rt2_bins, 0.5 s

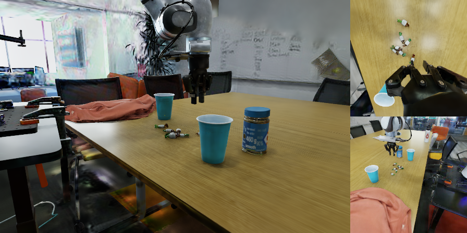R 662 -82 130, 0 1 -100, 98 19 0, 36. Camera 158 -759 267, 50 83 -23, 86 -51 0

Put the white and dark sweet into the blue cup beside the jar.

0 128 110 123 127 128 123 151
